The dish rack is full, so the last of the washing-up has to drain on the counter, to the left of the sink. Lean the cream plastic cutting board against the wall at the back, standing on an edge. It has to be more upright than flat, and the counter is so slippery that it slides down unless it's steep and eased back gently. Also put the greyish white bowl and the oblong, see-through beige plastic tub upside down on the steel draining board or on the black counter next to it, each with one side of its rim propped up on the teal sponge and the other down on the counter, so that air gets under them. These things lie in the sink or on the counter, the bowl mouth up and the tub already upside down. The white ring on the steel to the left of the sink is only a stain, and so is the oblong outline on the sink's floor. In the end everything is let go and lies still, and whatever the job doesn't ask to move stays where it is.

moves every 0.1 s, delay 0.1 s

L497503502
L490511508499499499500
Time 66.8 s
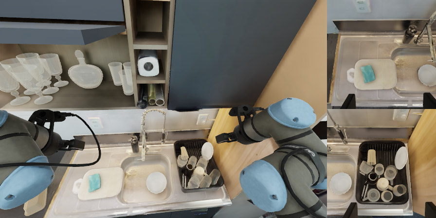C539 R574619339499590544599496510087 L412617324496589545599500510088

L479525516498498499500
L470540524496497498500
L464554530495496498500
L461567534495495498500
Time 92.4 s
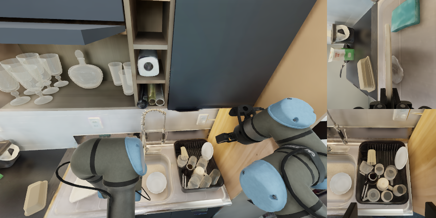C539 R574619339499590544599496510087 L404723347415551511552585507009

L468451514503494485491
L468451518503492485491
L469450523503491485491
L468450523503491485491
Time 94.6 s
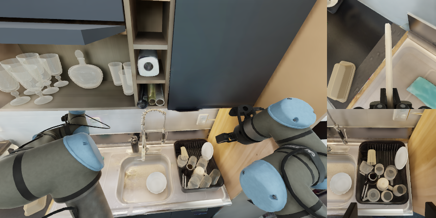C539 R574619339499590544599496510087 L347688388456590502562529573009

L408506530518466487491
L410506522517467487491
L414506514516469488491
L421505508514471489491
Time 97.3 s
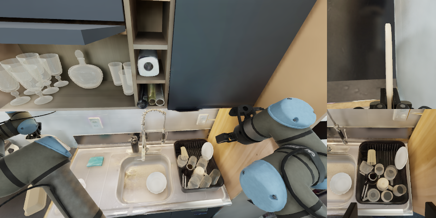C539 R574619339499590544599496510087 L286694398478596515492482598009

L500505498
L501505498
L501505498
L501504499
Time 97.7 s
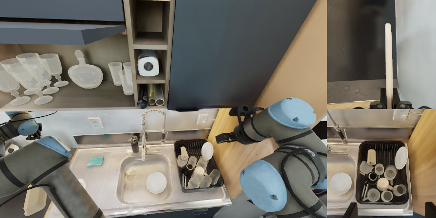C539 R574619339499590544599496510087 L286695397478596515492483598009

L501504499
L501505498
L501505498
L500504498
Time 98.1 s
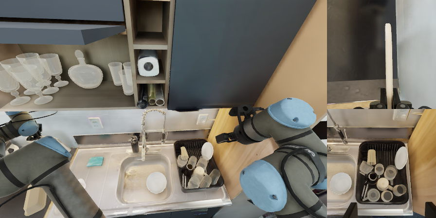C539 R574619339499590544599496510087 L286696397478596515492483598009

L501504499
L501505499
L501505499
L501504499
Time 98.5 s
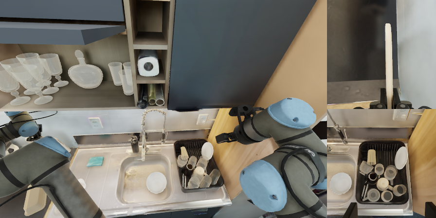C539 R574619339499590544599496510087 L286697397478596515492482598009

L501504499
L501503499
L501503499
L501503499
L500502499
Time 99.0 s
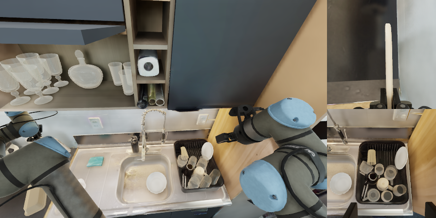C539 R574619339499590544599496510087 L286698396478596515492483598009

hold
hold
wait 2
L501500500500500500515
L500500500500500500516
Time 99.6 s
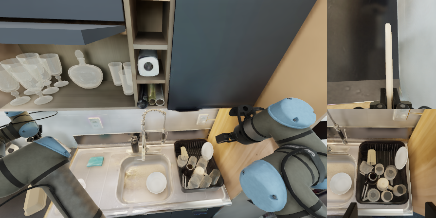C539 R574619339499590544599496510087 L286698396478596515492483598009

L500500500500500500516
L500500500500500500507
hold
hold
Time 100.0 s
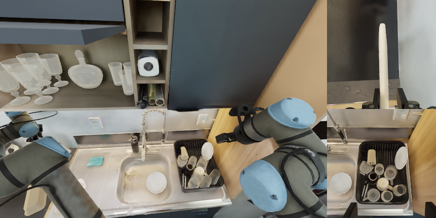C539 R574619339499590544599496510087 L286698396478596515491483598025

hold
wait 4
L500502505506500500517
L499504511512500501517
L499504514516500501516
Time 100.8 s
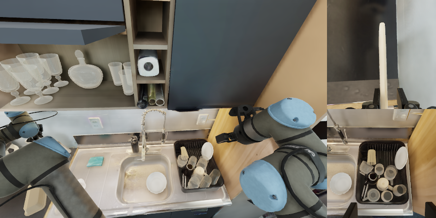C539 R574619339499590544599496510087 L286698397478596519492479597031

L498503514516500501505
L499503514516500501500
L498503514517500502500
L499500514517500502500
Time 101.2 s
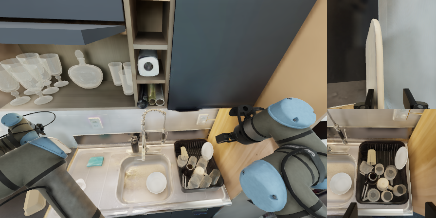C539 R574619339499590544599496510087 L286700402477591535492462592041

L498498514516500501500
L499498510510500500500
L498499509509500501500
L499502508509499501500
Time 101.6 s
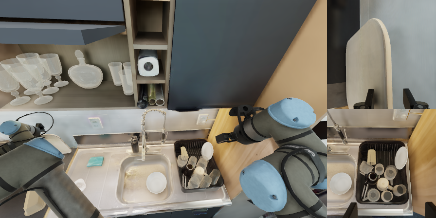C539 R574619339499590544599496510087 L285699407475581553493444583042

L499502509511499501500
L499502508510500500500
L499503507509500500500
L499502507508500500500
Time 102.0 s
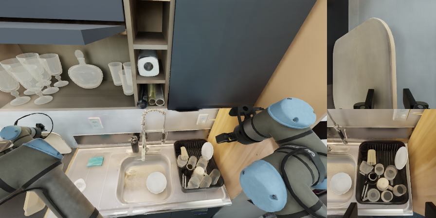C539 R574619339499590544599496510087 L285699410474574562494434575042

L499503507507500500500
L499502504504500500500
L499503503503500500500
L500502503
